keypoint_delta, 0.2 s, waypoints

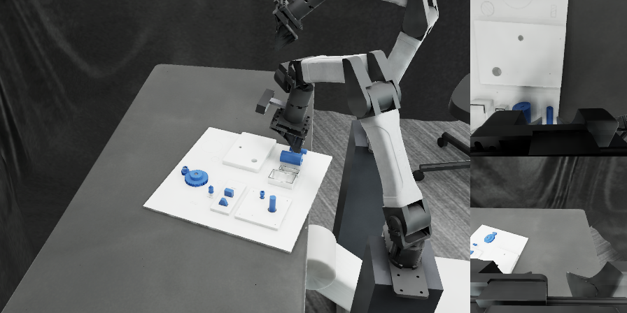R 130 600 1353, -74 67 5, 10 4 99, 74. L 182 804 1100, -18 98 6, 32 0 95, 31. Camera 829, 0 61 80, 100 0 0

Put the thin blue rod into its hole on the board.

R500500500500500500500500500 L500500500490500471510500529
